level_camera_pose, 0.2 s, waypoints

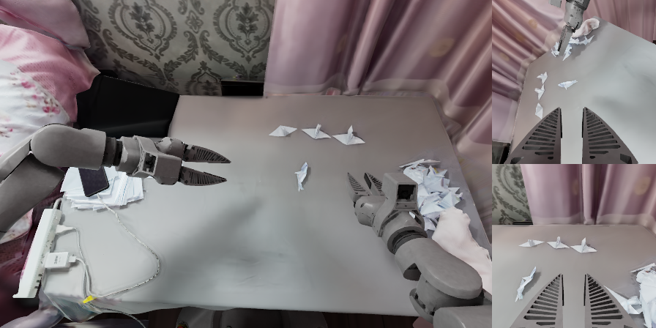R 270 620 289, 0 59 80, 100 0 -1, 38. L -81 571 294, 77 62 16, -24 50 -83, 38. Camera 716, -3 88 48, 100 4 0
R568655322500559580600500499038 L480643323577562516476550417038

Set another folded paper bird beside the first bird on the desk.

R577654322501558582600500499043 L480643323577562516477550417037
